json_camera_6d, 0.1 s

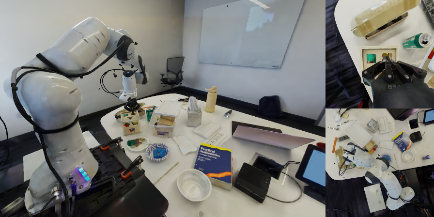R -239 37 1053, -6 77 64, 96 -13 26, 0. Camera 631, -2 -90 -44
{"arm": {"position": [-0.239, 0.037, 1.053], "rotation": [-0.283, -0.626, 0.727, 0.957, -0.133, 0.258], "gripper": 0.000}}

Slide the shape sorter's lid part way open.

{"arm": {"position": [-0.239, 0.046, 1.061], "rotation": [-0.283, -0.629, 0.724, 0.957, -0.139, 0.253], "gripper": 0.000}}
